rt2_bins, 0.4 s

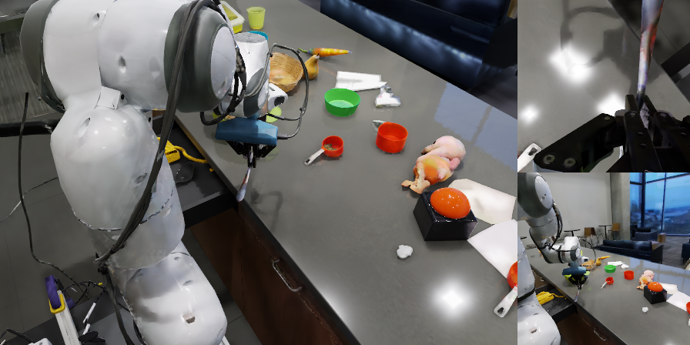R 361 312 89, 1 0 -100, -71 70 -1, 10. Camera -50 -331 786, 40 60 -69, 83 -56 0

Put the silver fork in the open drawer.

0 70 193 119 128 128 109 255
